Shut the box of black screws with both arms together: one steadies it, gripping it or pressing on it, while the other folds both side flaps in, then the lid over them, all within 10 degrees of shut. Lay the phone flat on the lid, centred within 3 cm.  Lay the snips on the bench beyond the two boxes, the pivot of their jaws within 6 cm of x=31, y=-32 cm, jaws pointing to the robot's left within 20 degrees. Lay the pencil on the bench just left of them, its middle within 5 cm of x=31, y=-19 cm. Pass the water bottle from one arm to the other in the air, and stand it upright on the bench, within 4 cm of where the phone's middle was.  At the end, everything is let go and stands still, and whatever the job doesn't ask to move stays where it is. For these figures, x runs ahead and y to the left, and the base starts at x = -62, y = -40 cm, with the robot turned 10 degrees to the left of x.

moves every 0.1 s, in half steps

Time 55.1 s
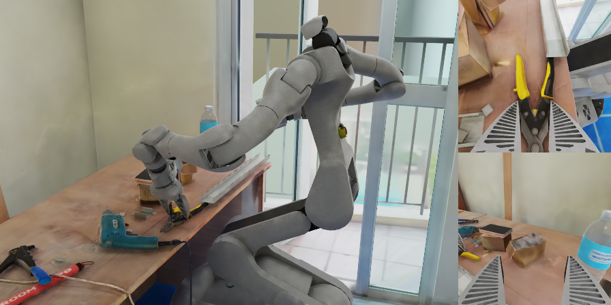C519 R499663759407534486486502599119e654612737 L462702664518588544592501461054e497596565 E500533

R507464437501478496500 L501504496497500499486e494488502
R505474456501484497500 L497500497498500501486
R501484483502494499500 L495472497500500500486
R499492503 L499450498500500500486
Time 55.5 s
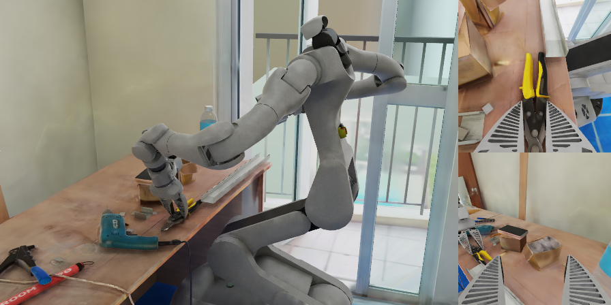C519 R500660750409536477476502597119e655608740 L462701663518589543592500461041e496595565 E500533

R499496511 L503410501500500500493
R500496513 L501384502500500500493
R500496513 L496380499501500502493
R500496513 L496386499
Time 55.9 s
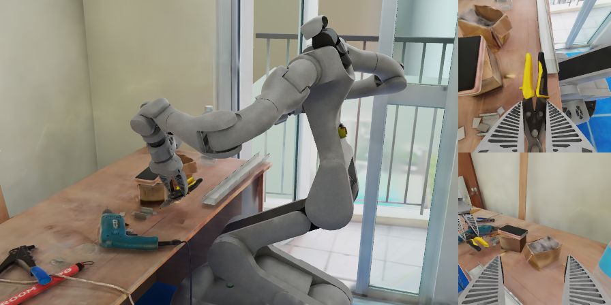C519 R500659750409536477476502597119e656608740 L462678664518588543592500461041e498585562 E500533

R499496509 L497414499
R500498506 L498436501
L501468502
L501488502
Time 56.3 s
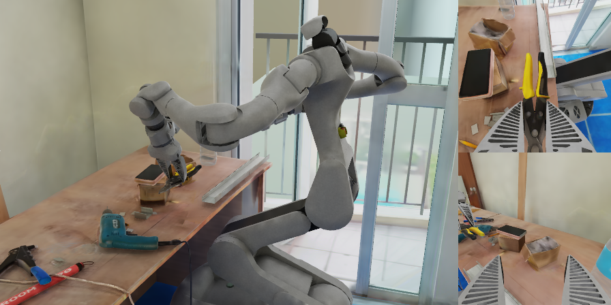C519 R500659751409536478477502597119e656608740 L462668663517588543592501461041e498581561 E500533

L503496501
L504496501
L504498501
hold
hold
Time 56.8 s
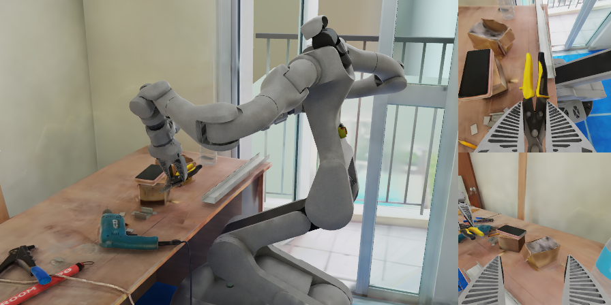C519 R500659751409536478477502597119e656608740 L462668663518588543592501461041e498581561 E500533

hold
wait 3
B506502500
B510502500
B515502500
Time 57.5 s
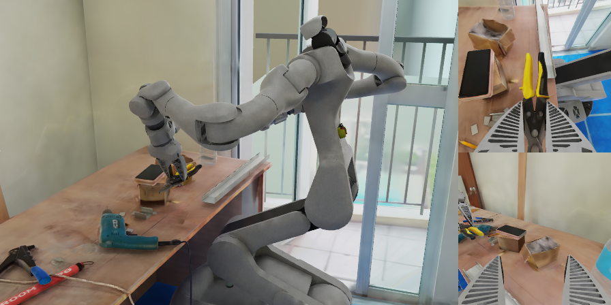C519 R500659751409536478477502597119e655608740 L461668664518588543592501461041e498581561 E500533

B519501500
B520501500
B521500500
B522499500
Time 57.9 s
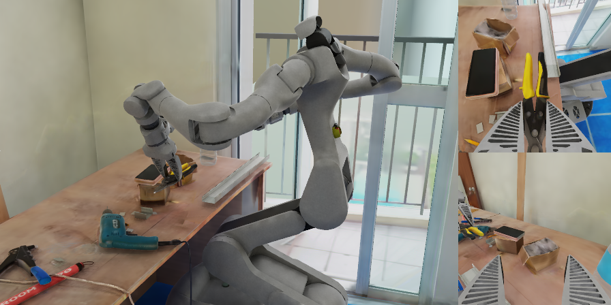C519 R495659752409536478477502597119e651608741 L457668664518588543592501461041e494581562 E500533

B522499500
B522499500
B522499500
B521499500
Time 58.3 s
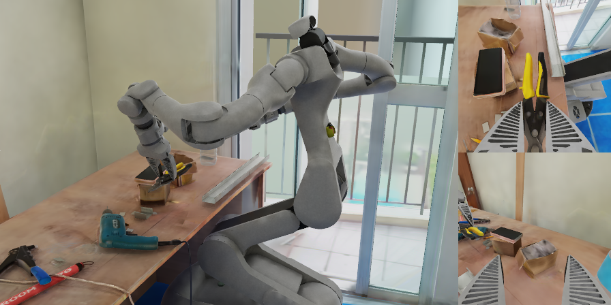C519 R491659754409536478477502597119e646608743 L453668666518588543592501461041e489581564 E500533

B521499500
B521499500
B521499500
B522499500
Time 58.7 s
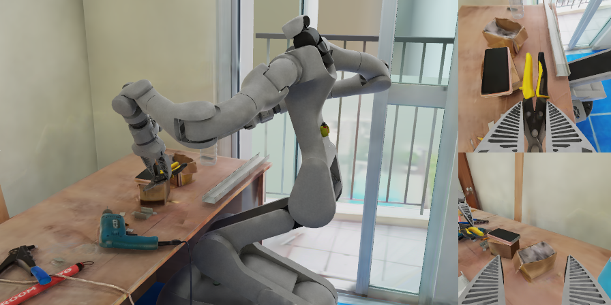C519 R486659755409536478477502597119e642608744 L448668667518588543592501461041e485581565 E500533

B522499500
B522498500
B522498500
B521498500
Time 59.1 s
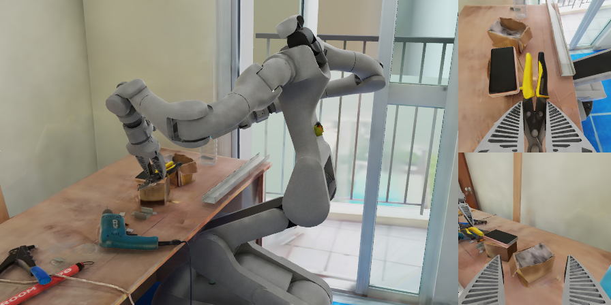C519 R482659757409536478477502597119e637608746 L444668669518588543592501461041e480581567 E500533

B521499500
B521499500
B521499500
B522499500
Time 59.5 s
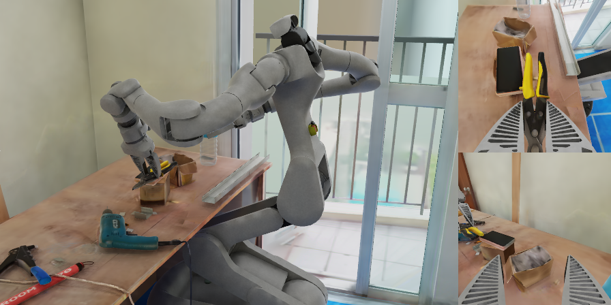C519 R477659758409536478477502597119e633608747 L439668670518588543592501461041e476581568 E500533

B522499500
B522499500
B522499500
B517499500
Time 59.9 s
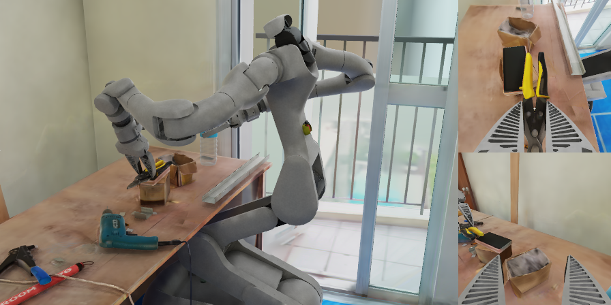C519 R473659759409536478477502597119e628608748 L435668672518588543592501461041e471581569 E500533

B512499500
B507499500
hold
hold
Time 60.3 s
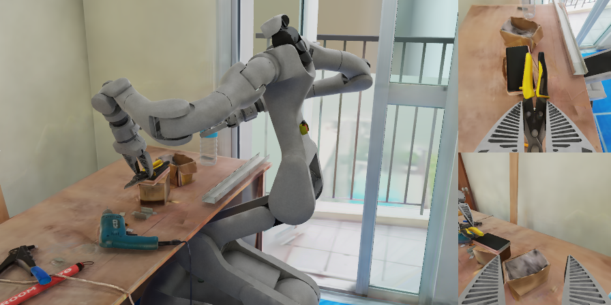C519 R471659760409536478477502597119e626608749 L433668672518588543592501461041e468581571 E500533

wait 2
L490500528
L480500557
L466496592500498500490
L459494618
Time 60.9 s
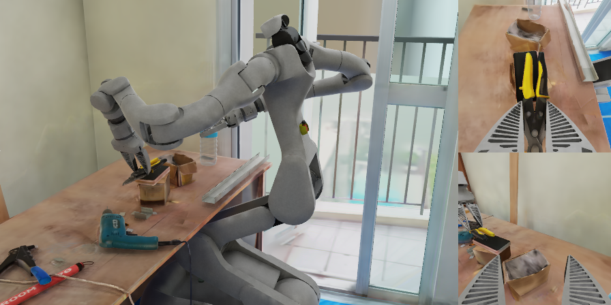C519 R471659760409536478477502597119e626608749 L428669684517589543593500462041e460586580 E500533

L456490633502498499490e415508604
L454488634e423490610
L441480634501498504490
L444484635501498504490
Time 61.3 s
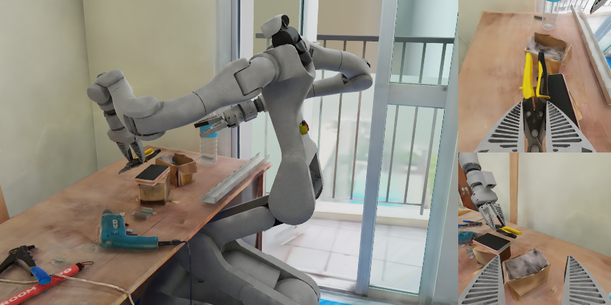C519 R471659760409536478477502597119e626608749 L420669710518589543593499464041e446587602 E500533

L454490634503498501490
L455492631501498502490e467466628
L463504614e480462615
L465504601503500503490
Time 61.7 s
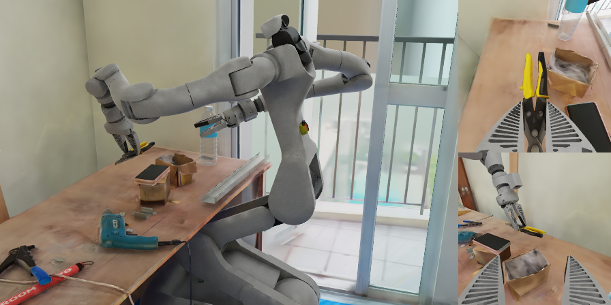C519 R471659760409536478477502597119e626608749 L411670733516589543594499465041e440584625 E500533

L477534572
L489564552
L493594530e508522552
L498614520e511530549
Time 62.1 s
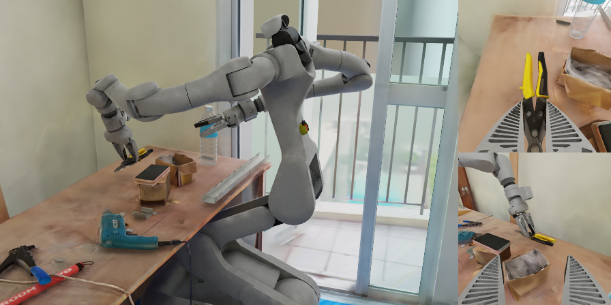C519 R471659760409536478477502597119e626608749 L408684742516589543594501465041e441586638 E500533

L499596511
L507582508
L507560502
L504544499
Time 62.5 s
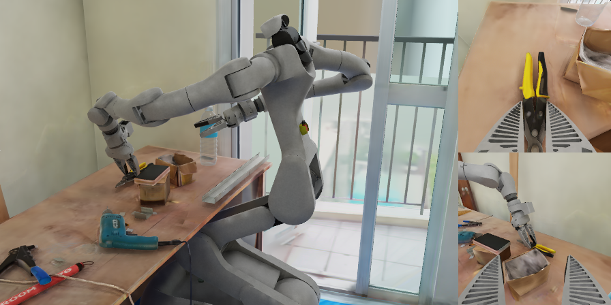C519 R471659760409536478477502597119e626608749 L408698743516588544594500465041e443592643 E500533

L502530499
L502526499
L502516499
L502508499
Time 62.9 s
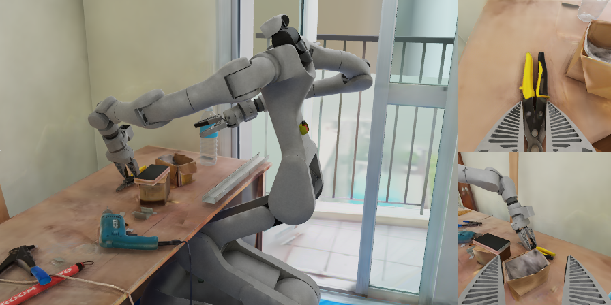C519 R471659760409536478477502597119e626608749 L408701743516588544594500465041e444593645 E500533

L502504499
L502504499
L502504499
hold
hold
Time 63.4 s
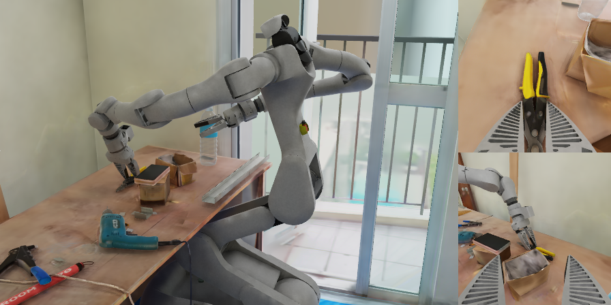C519 R471659760409536478477502597119e626608749 L408702743516589544594500465041e444594645 E500533

hold
hold
L500500500500498500540
L500500500500498500540
L499502496500498500534
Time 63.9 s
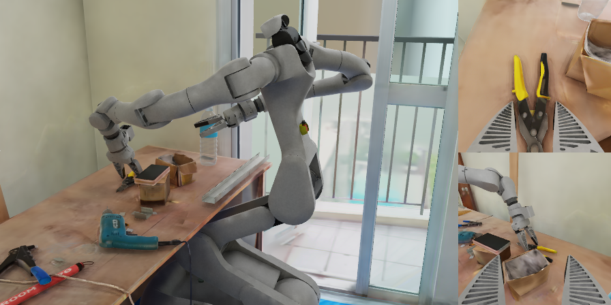C519 R471659760409536478477502597119e626608749 L408702743516589544594501465078e444594645 E500533

L497500499500500500513
L499500498500500500506
hold
hold
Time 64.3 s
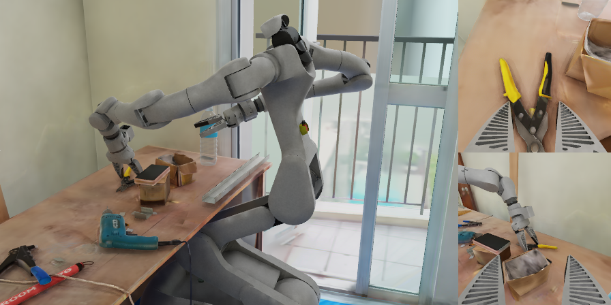C519 R471659760409536478477502597119e626608749 L408702743516589544594501465086e444594644 E500533

hold
L495472491
L491442480
L485412465
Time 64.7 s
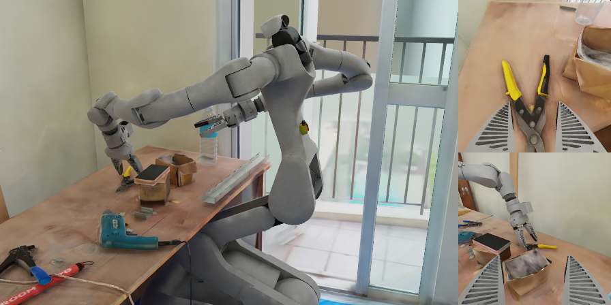C519 R471659760409536478477502597119e626608749 L408697741516589544594501465086e442592641 E500533

L482398451
L485404427
L490418407
L495434384498496501500e504450386
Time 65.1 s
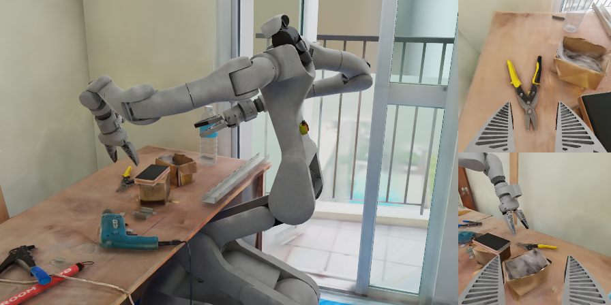C519 R471659760409536478477502597119e626608749 L407678726516588544594500465086e440583621 E500533

L500442372e513448381
L498454366492478502493
L505468364485462500493
L514490378479452500486
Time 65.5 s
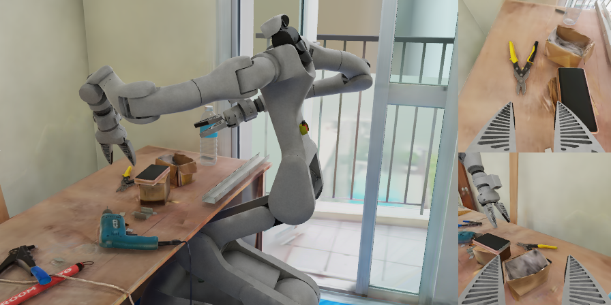C519 R471659760409536478477502597119e626608749 L408670701508591540598498483077e445576600 E500533

L515506395477446501487
L521516405477444499486
L525524406477444499488
L532530408476446497486
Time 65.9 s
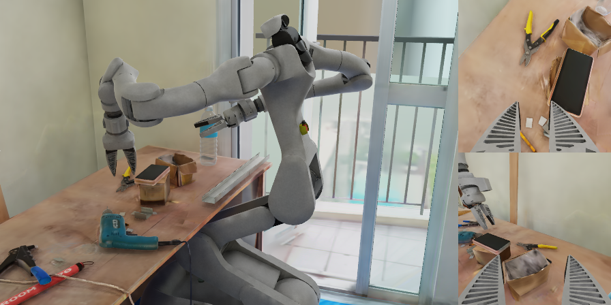C519 R471659760409536478477502597119e626608749 L412673686499596529599497514057e448576593 E500533

L512508398474436504486e508392498
L504498379468422506486e510394499
L512498358462410506487e513398500
L512498345459402504486e515404500
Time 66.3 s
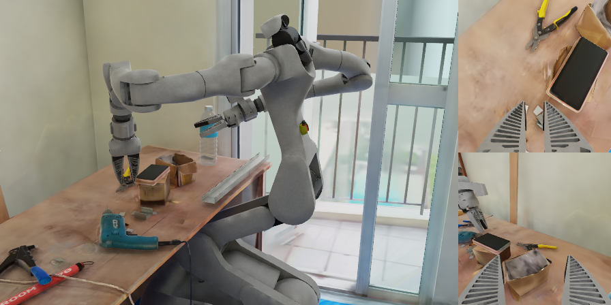C519 R471659760409536478477502597119e626608749 L416678678494598520593498535031e448565593 E500533

L512496331455396504488e516410499
L504514333457402503490e513432500
L498534341459414502495e506456505
L491542377470438503500e500476508
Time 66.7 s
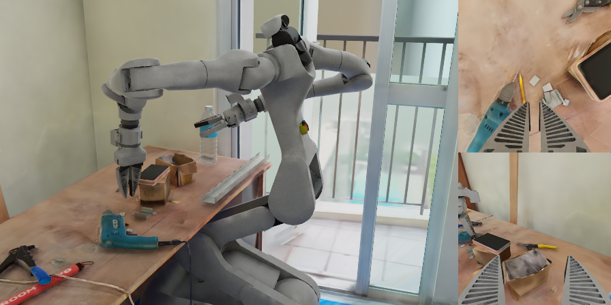C519 R471659760409536478477502597119e626608749 L419685658490600499571508570018e449558594 E500533

L479540441485470505500
L484518495499492503500
L494508502
hold
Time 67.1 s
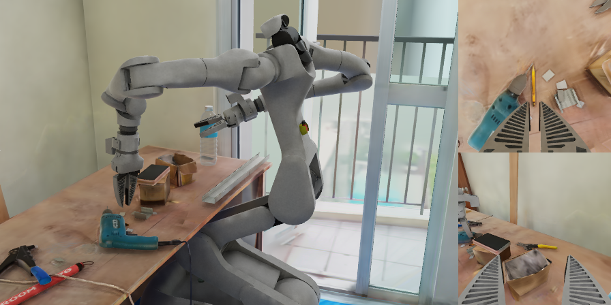C519 R471659760409536478477502597119e626608749 L417688654489599494565512575018e448558596 E500533

hold
hold
L494522500
L487542500501496502500
L492556500
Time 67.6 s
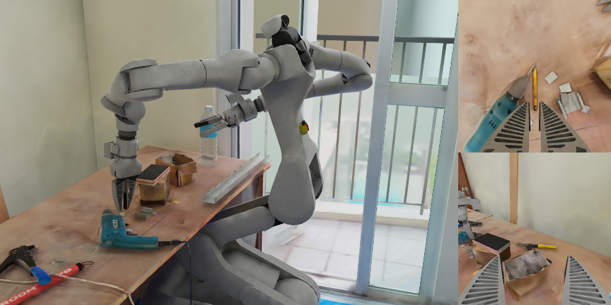C519 R471659760409536478477502597119e626608749 L415694654488599494564512576018e447560597 E500533

L496558499e485516526
L500548500e487508525
L490528503
L490516503
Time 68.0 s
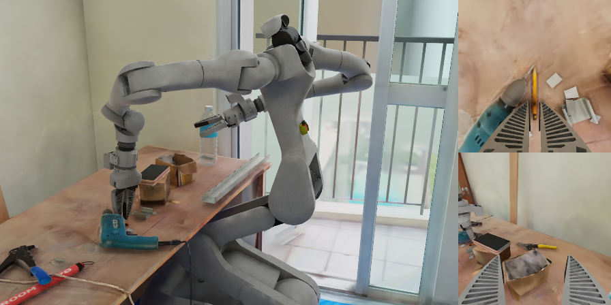C519 R471659760409536478477502597119e626608749 L414702654488599494564512576018e446562600 E500533

L499518498
L502510499
L502506499
hold
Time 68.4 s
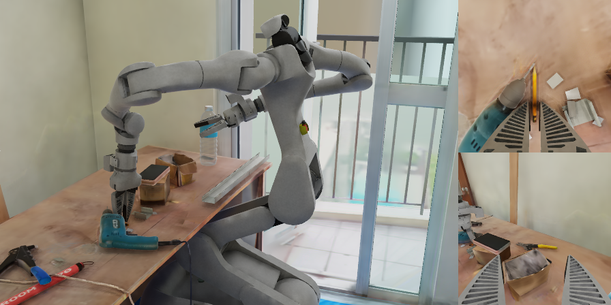C519 R471659760409536478477502597119e626608749 L414703654488599494564512576018e445563600 E500533

hold
hold
hold
L501504497
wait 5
L501502502
hold
hold
hold
hold
L500500500499500498495
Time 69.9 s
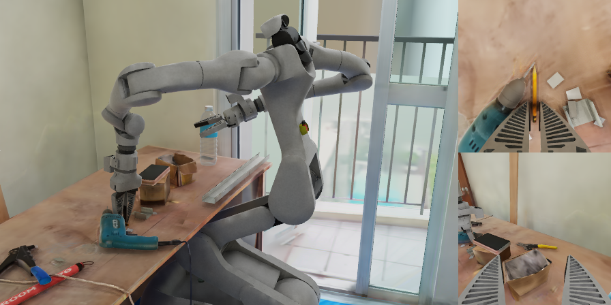C519 R471659760409536478477502597119e626608749 L414704654489599494564512576017e445564600 E500533

L500500500499500498495
L500500500500500500493
L503500501500500500495
L502500499500500500495
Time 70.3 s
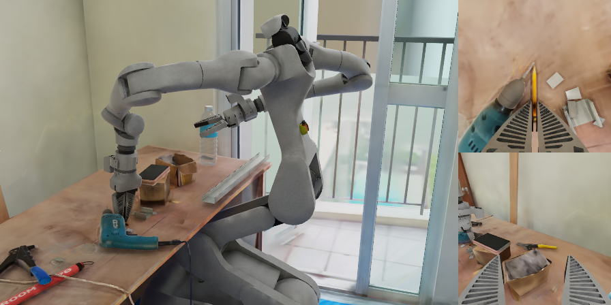C519 R471659760409536478477502597119e626608749 L414704654489599494564512576006e445564601 E500533

L500500500500500500495
L500500500500500500495
L500500500500500500495
L500500500500500500495
L507494508500500500506
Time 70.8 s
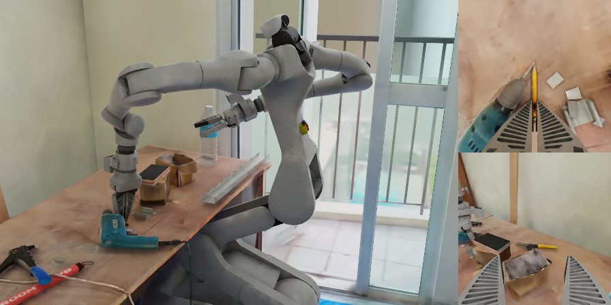C519 R471659760409536478477502597119e626608749 L414704654489599494564512576005e445564601 E500533

L514486517
L512476519
L505468515
L499444511e508454504
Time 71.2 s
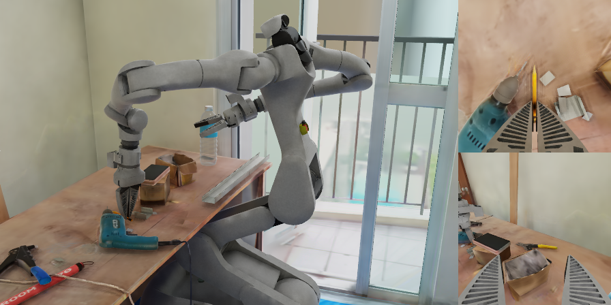C519 R471659760409536478477502597119e626608749 L417700656490599494564511576005e445561601 E500533

L498426507e513440500
L488426510
L491442505
L496470499
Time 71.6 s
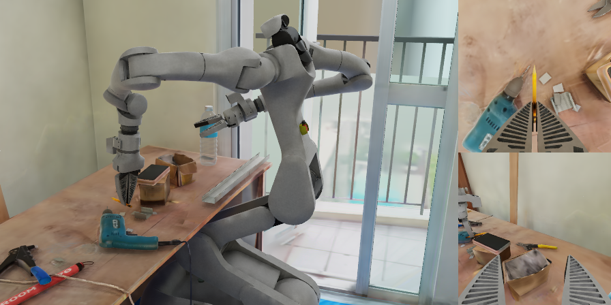C519 R471659760409536478477502597119e626608749 L417688657489599494564511576005e447553600 E500533

L497490499e502486506
Le500490508
L495494506
L497496505
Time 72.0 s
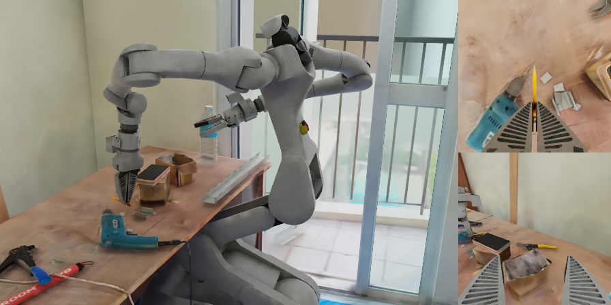C519 R471659760409536478477502597119e626608749 L417688657489599494564512576005e447551602 E500533

L499498503
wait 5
L485498526501506497500
L470496551503514495500
L451494578505522494500
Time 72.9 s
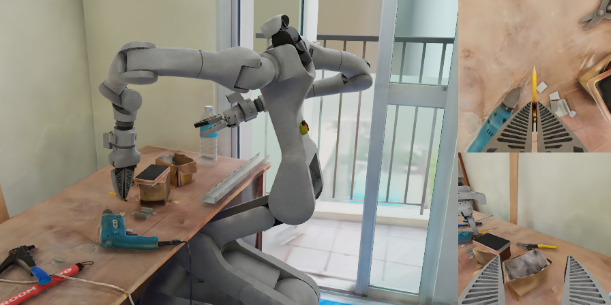C519 R471659760409536478477502597119e626608749 L412686665490599498569509572005e446551608 E500533

L446496596504526492500
L450500593503526491500
L457504583503524491500
L473524561502516493500
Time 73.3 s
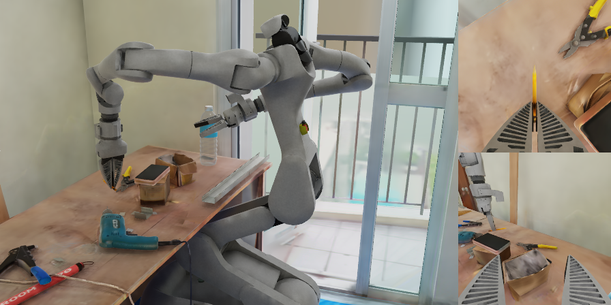C519 R471659760409536478477502597119e626608749 L400685684494600503581503559005e442554627 E500533

L483542547500510494500
L489564533499504496500e497534572
L494578527e500540567
L496564520
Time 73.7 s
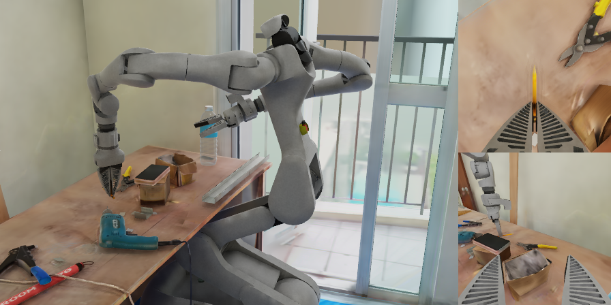C519 R471659760409536478477502597119e626608749 L398695689496600503582502557005e441560638 E500533

L500550508
L501538497
L501528497
L501514497
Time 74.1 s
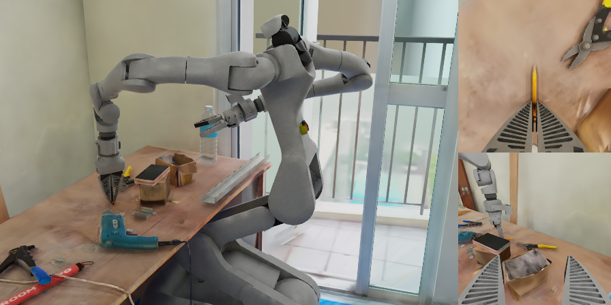C519 R471659760409536478477502597119e626608749 L397703691496600503582501557005e441565641 E500533

L501506497
L499504498
L499504498
L501504497
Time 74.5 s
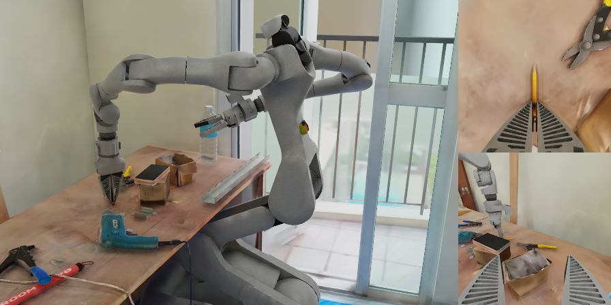C519 R471659760409536478477502597119e626608749 L398703691496600503582501557005e441565641 E500533

hold
hold
L499502498500500500525
L499500498500500500525
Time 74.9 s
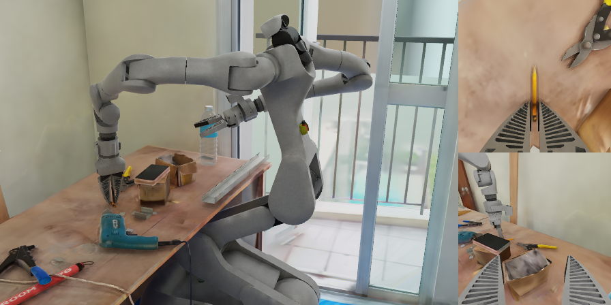C519 R471659760409536478477502597119e626608749 L398703691496600503582501557021e441565641 E500533

L500500500500500500515
hold
hold
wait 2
L501472497
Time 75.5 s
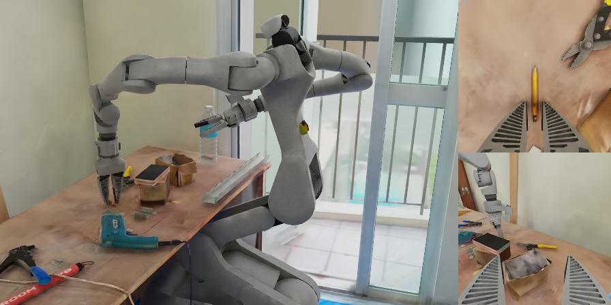C519 R471659760409536478477502597119e626608749 L398703690496600503582501557028e441564641 E500533

L501442497
L503414489500500500506
L505402477500500500506
L514402450500500500519
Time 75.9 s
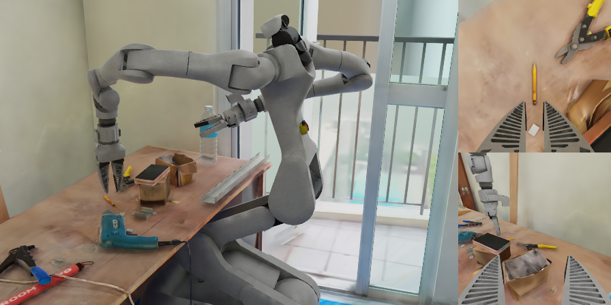C519 R471659760409536478477502597119e626608749 L399690688497600503583501556033e442557636 E500533

L520406429501500502517
L522414422501498502523e527422412
L522420422500498500516e534426422
L510430453503500503515
